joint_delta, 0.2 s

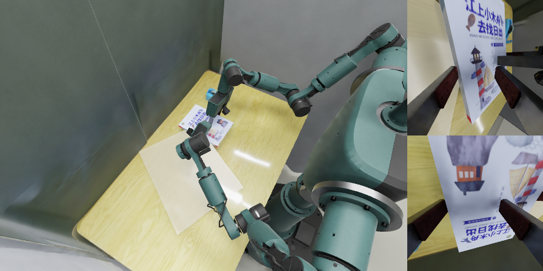R joints -61 119 -118 78 0 -106 40, 489 -94 85, 7 23 -97, 2 97 23, 65. L joints -110 -112 118 -87 -22 83 -30, 487 13 91, 14 -69 -71, -16 -73 67, 46. Camera 210 464 967, 27 -44 -86, -86 -51 0

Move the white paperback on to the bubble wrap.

R496512499497501511506497 L510513488477480506515499
